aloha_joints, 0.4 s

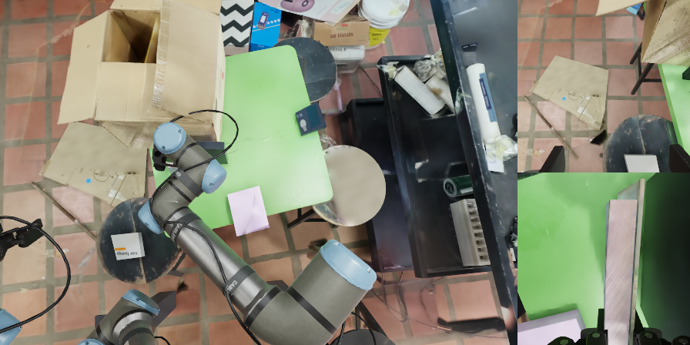R joints -48 -108 -89 -78 87 -41, 534 -23 224, -1 -7 -100, 99 -11 0, 20. L joints -45 -55 -110 -85 73 40, 376 378 461, 47 1 -88, 3 -100 0, 87. Camera 286 -150 1270, 20 -7 -98, -10 -99 5
[-0.782, -0.960, -1.913, -1.479, 1.270, 0.697, 1.00, -0.836, -1.885, -1.552, -1.359, 1.519, -0.723, 0.22]

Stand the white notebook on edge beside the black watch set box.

[-0.782, -0.960, -1.913, -1.479, 1.270, 0.697, 1.00, -0.839, -1.894, -1.557, -1.347, 1.519, -0.725, 0.00]
